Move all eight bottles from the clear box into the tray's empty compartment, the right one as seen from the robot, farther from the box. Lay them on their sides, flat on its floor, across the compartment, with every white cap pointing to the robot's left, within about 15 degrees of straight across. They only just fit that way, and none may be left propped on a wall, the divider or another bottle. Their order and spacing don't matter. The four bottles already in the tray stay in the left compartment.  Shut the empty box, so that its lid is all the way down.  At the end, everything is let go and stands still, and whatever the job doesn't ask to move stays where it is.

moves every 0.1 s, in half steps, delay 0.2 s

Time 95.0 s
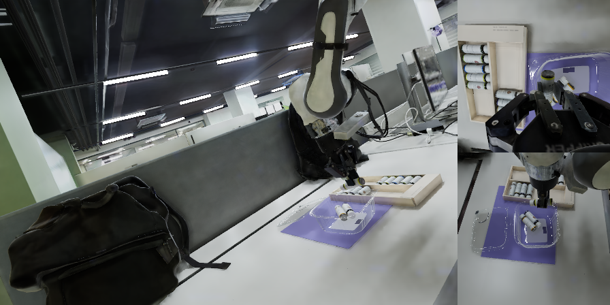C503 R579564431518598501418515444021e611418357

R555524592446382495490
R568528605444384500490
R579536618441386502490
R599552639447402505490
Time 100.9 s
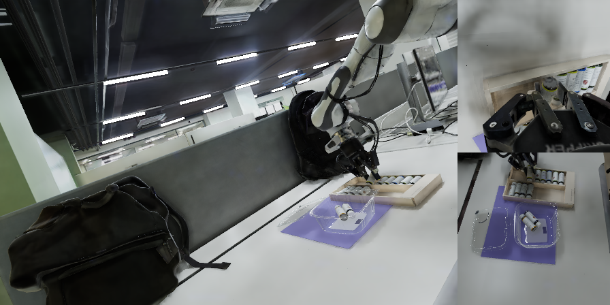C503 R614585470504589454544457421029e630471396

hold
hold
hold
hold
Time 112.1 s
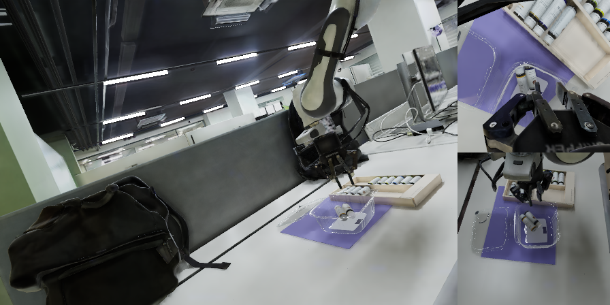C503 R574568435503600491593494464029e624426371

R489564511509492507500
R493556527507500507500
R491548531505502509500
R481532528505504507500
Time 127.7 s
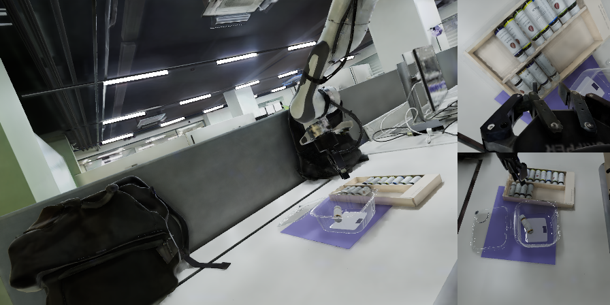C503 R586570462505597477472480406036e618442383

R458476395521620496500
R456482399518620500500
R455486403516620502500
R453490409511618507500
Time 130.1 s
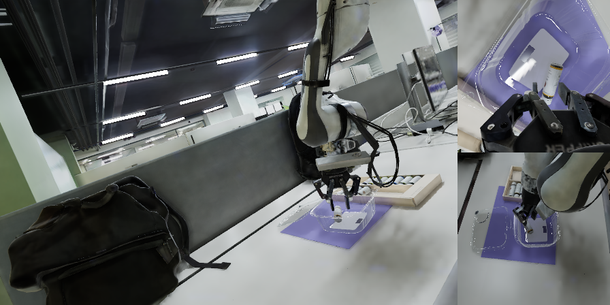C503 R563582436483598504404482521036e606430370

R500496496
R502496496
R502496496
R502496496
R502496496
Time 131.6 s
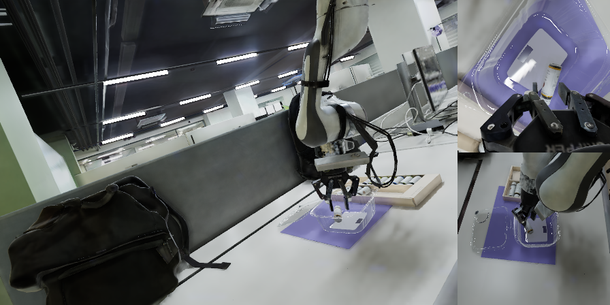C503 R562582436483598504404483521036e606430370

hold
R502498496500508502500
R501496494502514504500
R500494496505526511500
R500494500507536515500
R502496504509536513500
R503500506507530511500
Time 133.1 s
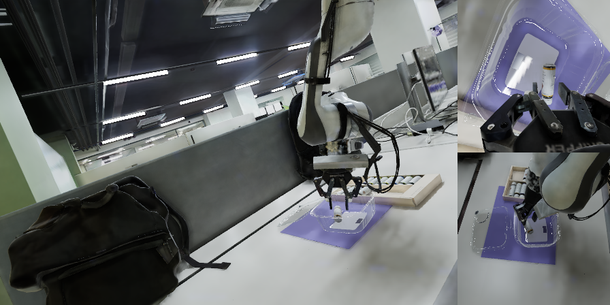C503 R562581435477597509412475541036e609430371

R502506502
R500506502
R500506502
R500506502
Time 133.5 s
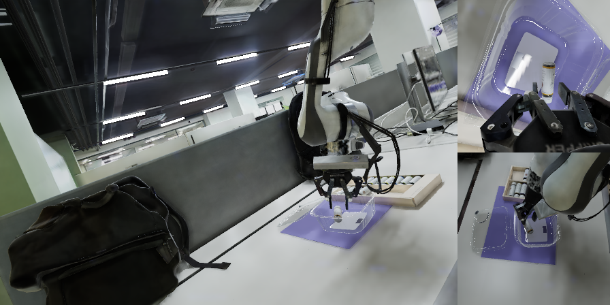C503 R562581436477597511413474542036e609430371

R498506502
R498504502
R498502504
R498500504
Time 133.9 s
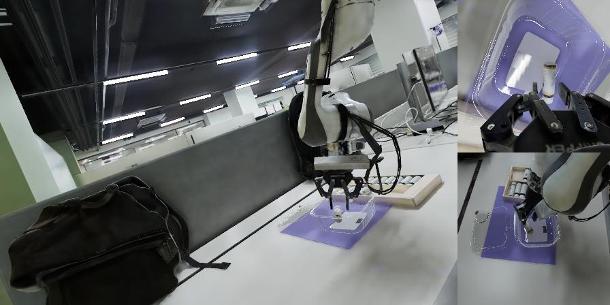C503 R562582436477597511413474541037e609430371

R498498504
R498500504
hold
hold
hold
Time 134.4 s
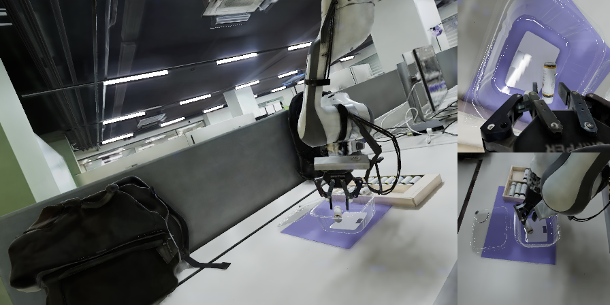C503 R562582436477597511413474541037e609430371

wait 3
R495510510
R488520521
R488528521
R490534517500500500500
R495532512
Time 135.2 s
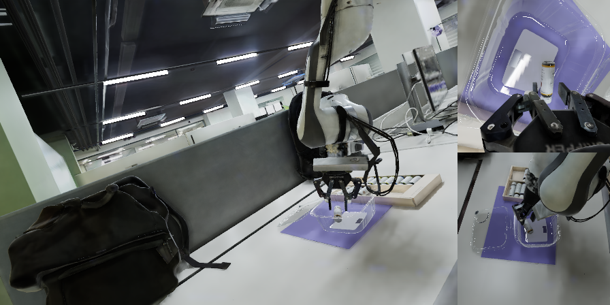C503 R561583437476596511413474541037e609431372

R497528508502498500500
R497518508502500498493
R495512506500500498493
R500504496498500498466
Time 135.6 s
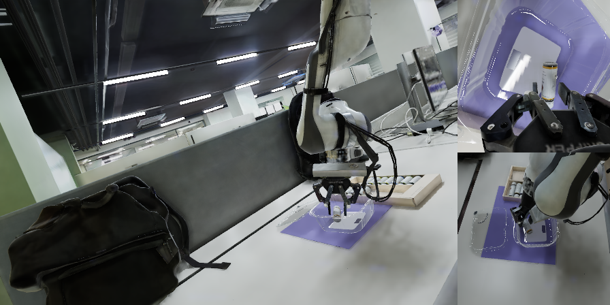C503 R560586439476596511413473541036e608435375

R507496487498500498471
R509496487498500498474
R509496487498500498479
R515476475496502496479
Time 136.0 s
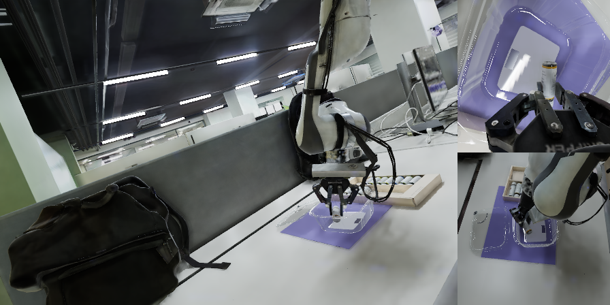C503 R560586439476596511413473541022e608435375

R520456464496502496479
R523422456495502489490
R525392456494500483490
R525368474491482473490
R521354490487464465490
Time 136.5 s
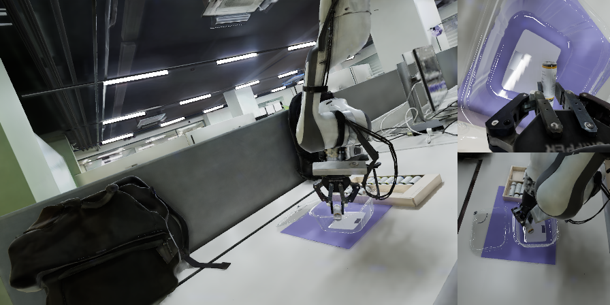C503 R561584437478597511412475540021e607432372

R539398514488434463490
R556450538489412465490
R567490549489396469490
R569510551487388473490
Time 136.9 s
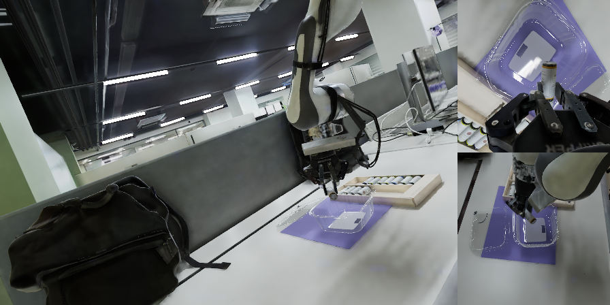C503 R561567438490599504402490518021e604423360

R567512555482384476490
R561508556478384478490
R558502558476384481490
R556498560474384481490
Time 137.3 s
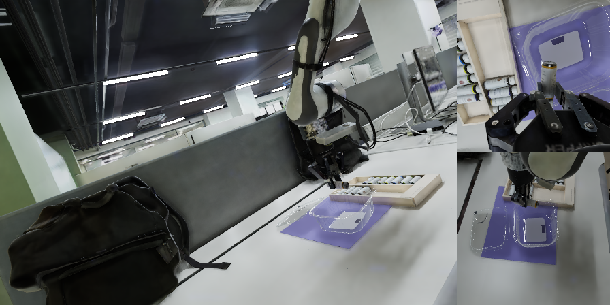C503 R570567445503600496408501461021e605426364

R562500565469384485490
R566502567467384487490
R580510584463386488490
R593518598461388490490
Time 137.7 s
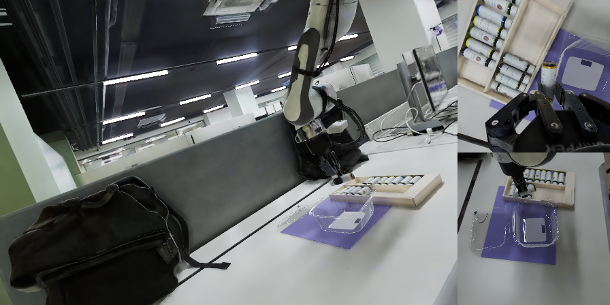C503 R578567453516598488454497411021e607433373

R609530617463400492490
R618540630464410494490
R614542628466422495490
R605540619470432495490
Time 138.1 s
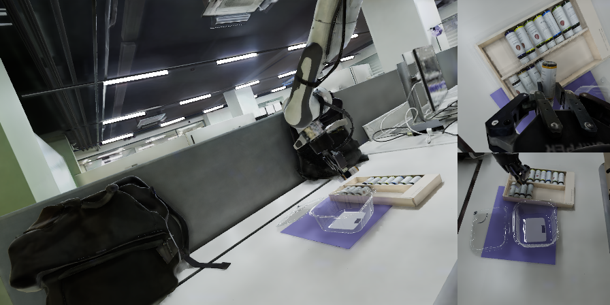C503 R590569464525595483502482402021e610442381

R577530594477450494490
R555518572484466494490
R532500541493482493490
R520486518497492492490
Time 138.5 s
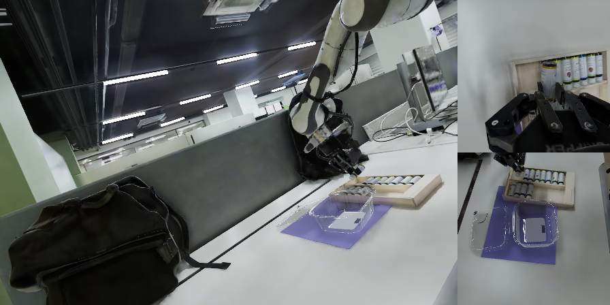C503 R605576479531593479535468412021e614459390

R516478506499498492490
R516476502499500492490
R518478502501500492490
R518480502501500490490
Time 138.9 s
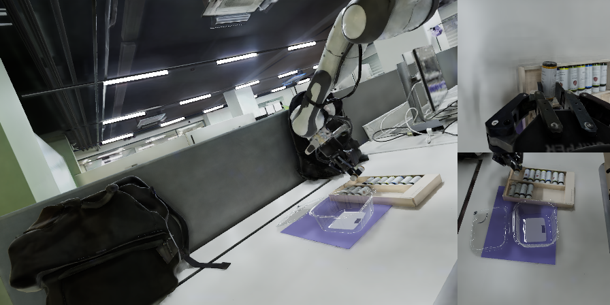C503 R606577482532592479539467414021e614464392

R518480502499500490490
R518480500499500492490
R514482501501500494490
R508488501
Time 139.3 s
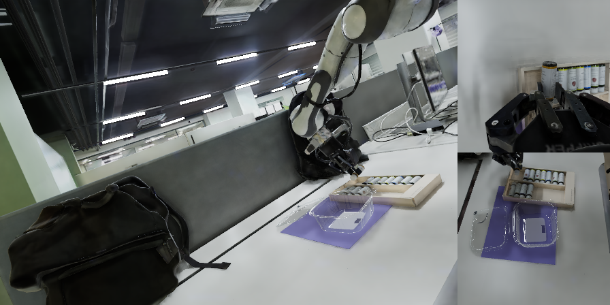C503 R607576482534592479539465415021e614464392

R506492499
R502494496
R500496496
R500498496
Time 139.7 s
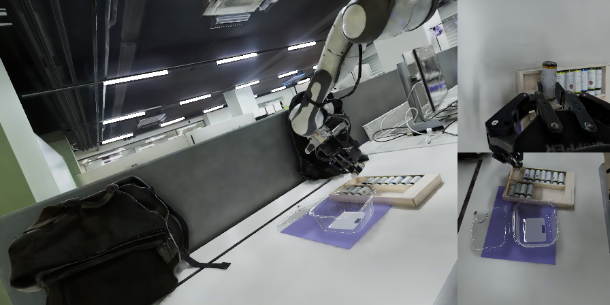C503 R608575483536591479540465415021e614464392

R500498496
R500500496
R500500496
R500502496
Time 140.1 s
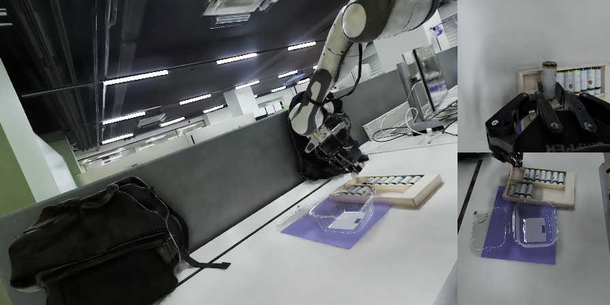C503 R608575483535591479539465415021e614464392

hold
hold
hold
hold
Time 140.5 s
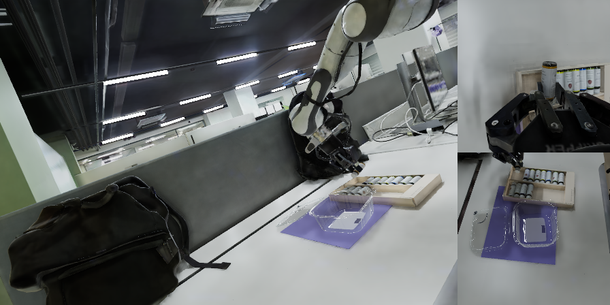C503 R608575482536591479539465415021e614464392

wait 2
R492506503501500492490
R485510505502500484490
R478522500500498482490
R472534499500498482490
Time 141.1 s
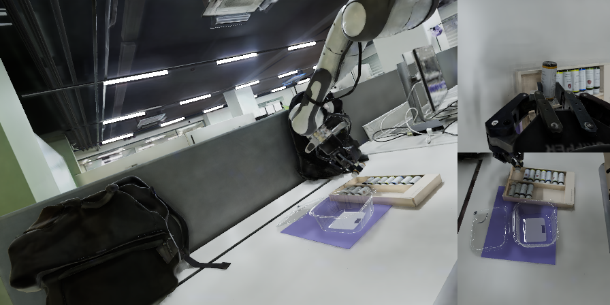C503 R608575482537591479538465414022e614464392

R475544506501498488490
R483548512503498492490
R487548513497500506490
R485546511494500518490
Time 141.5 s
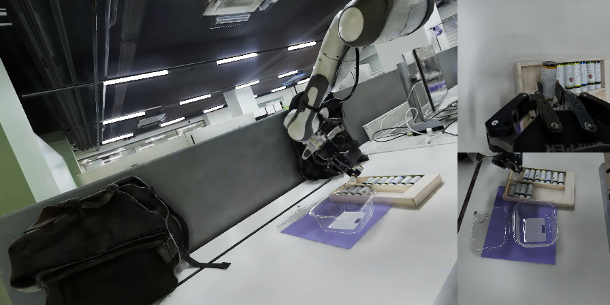C503 R603578479542588479537462415022e611466392

R487540509487500529490
R491536505480500540490
R493534505480500540490
R496532504480500538490
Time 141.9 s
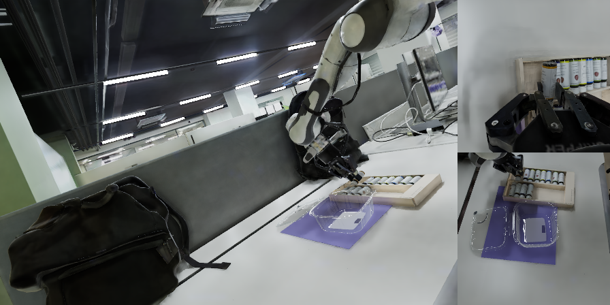C503 R603582479537590476538461416022e612469393

R492528503485498527490
R487522505490496517490
R492514503495494506514
R496506502498494500507
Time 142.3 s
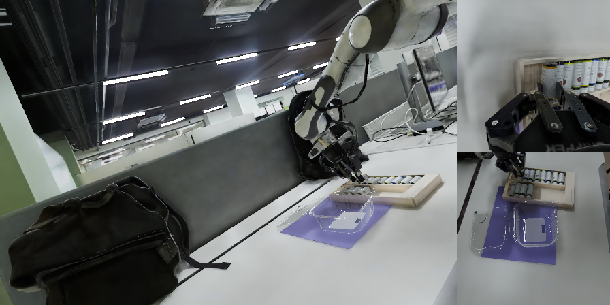C503 R604584478523592468542461418022e618472395

R496506502500494500507
R498506502
R498506502
R498506502
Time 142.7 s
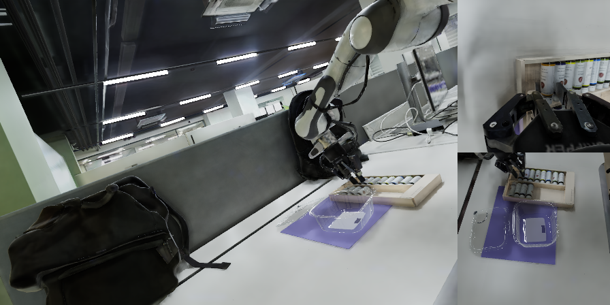C503 R604584478522592468543461418028e618473395

R498506502
R500506502
R502504502
R504504502
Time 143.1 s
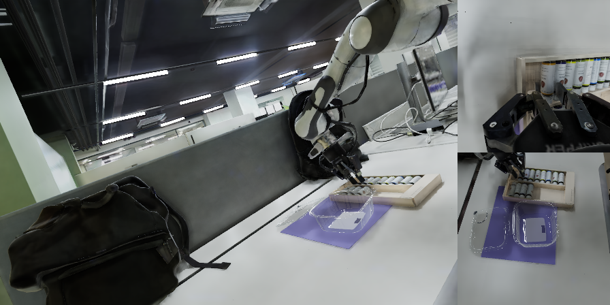C503 R603584478522592468544461419028e618473395

R502504502
R500504502
R498504502
R496502502
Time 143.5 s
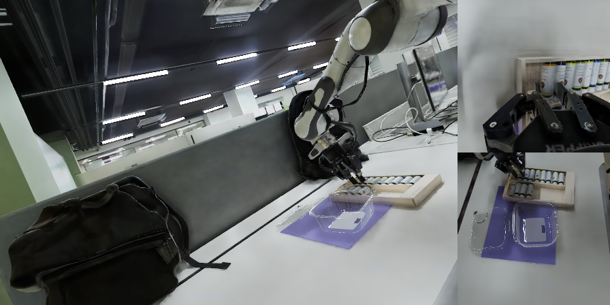C503 R604584478524592468545461420028e617473395

R496502500
hold
hold
hold
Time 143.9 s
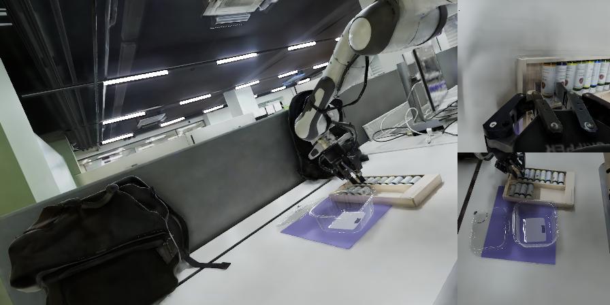C503 R604585478523592469545461420028e617473395

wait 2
R495488506
R491474511498500500500
R480442518498502498500
R472412519498504498500
R457408504513516489540
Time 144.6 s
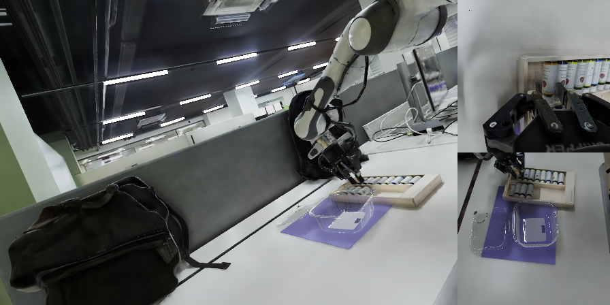C503 R603584479523592469545462419028e617472395

R461424488520520486540
R450422461535534475540
R430416441549548475540
R411404423559558474533
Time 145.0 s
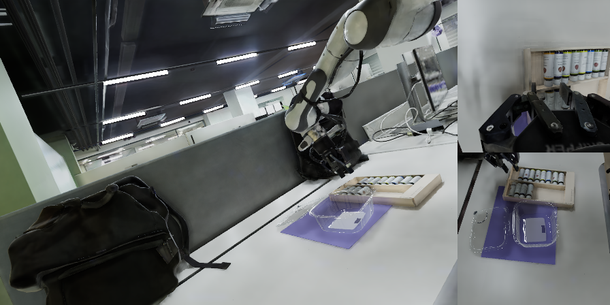C503 R596573482523594474540467414045e613466392

R399398407567564477525
R394398399570568481516
R390414396576572488507
R391428401577572494500
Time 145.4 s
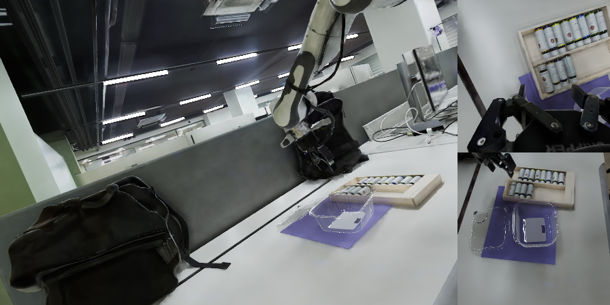C503 R579562477528596496511492401079e605447382

R429452425557554498500
R426466432558552504500
R456478457544538504500
R438480458552542505500
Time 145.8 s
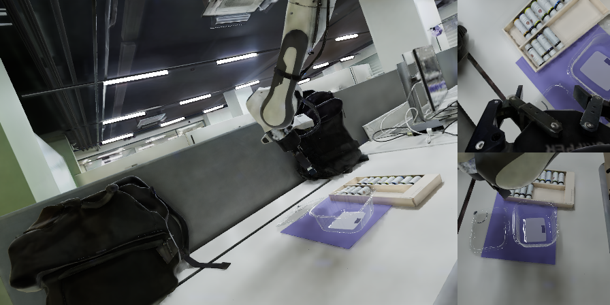C503 R560552464534592518479526406082e596433367

R449484467542532504500
R415498469554532501500
R386514474565532496500
R370532469571522491500
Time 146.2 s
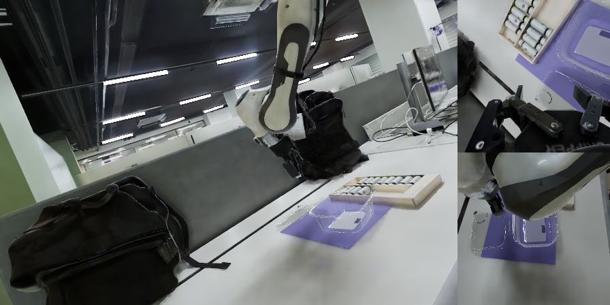C503 R551551458536588532461545419082e590430359

R365550462570512483500
R377562464563502474500
R386566470560496468500
R410572491551496469500
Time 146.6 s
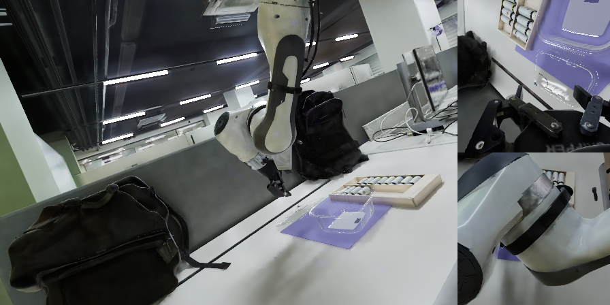C503 R534555450542574552457567440082e578436351

R429578505545496474500
R457578524532498481500
R478572534523500488500
R490556537519500492500
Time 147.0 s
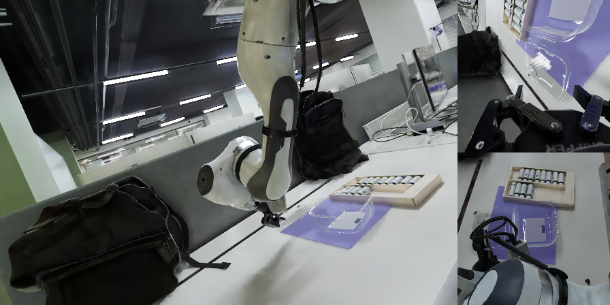C503 R522567443550556567469583454082e564452345

R494540536517500496500
R489522525512500497500
R488510517510500499500
R487502513510502499500
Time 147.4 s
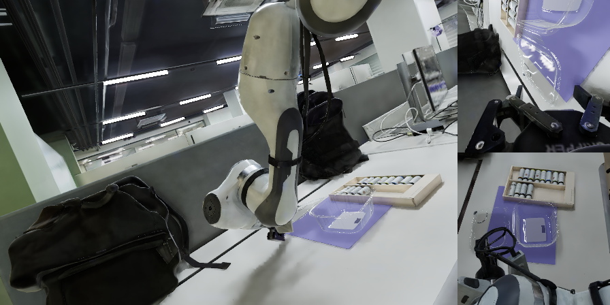C503 R523577446552550570473587458082e559463345

R489498511508502499500
R491498511508502499500
R493500509508502499500
R493504507506502501500
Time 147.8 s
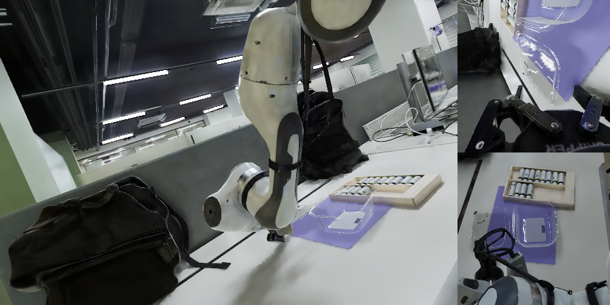C503 R522577447552549570473587459082e559465346

R494506501
R496506500
hold
hold
